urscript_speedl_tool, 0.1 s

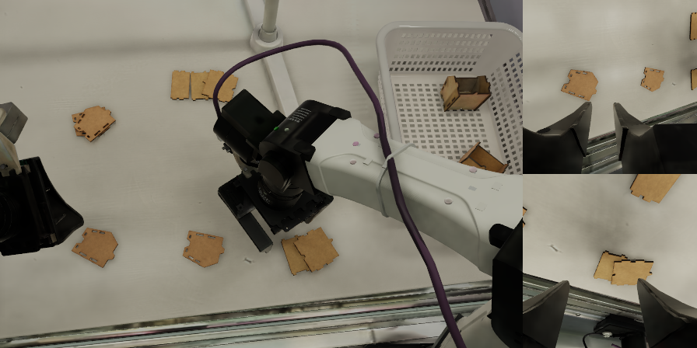R 90 661 177, -3 100 2, 81 1 59, 73. L -199 588 165, 31 78 55, 92 -39 4, 23. Camera 719, 8 93 37, 100 -9 0

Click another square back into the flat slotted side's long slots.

speedl(in_tool([-0.042, 0.064, 0.032, -0.01, -0.06, 0.15]), a=5) # right
rq_move(39) # right
speedl(in_tool([-0.003, 0.004, -0.002, 0.00, -0.03, 0.04]), a=5) # left
rq_move(189) # left
